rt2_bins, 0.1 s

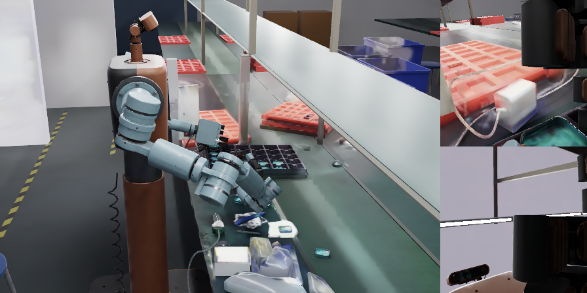R 357 -104 203, 2 21 98, 46 -87 18, 58, tips -73 -68 112, -85 -134 118, -64 -151 116, -14 -82 62, 5 -92 54. L 317 405 72, 1 90 -43, 100 4 9, 44, tips -71 75 106, -80 134 114, -54 138 112, -12 83 61, 8 92 54. Camera 40 -1768 853, 13 93 -34, 99 -14 0

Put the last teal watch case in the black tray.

0 128 128 128 128 128 128 149 128 128 128 128 128 128 128 128 128 128 128 128 128 128 128 127 128 128 128 129 128 152 128 127 129 127 130 128 127 131 128 128 128 128 128 128 128
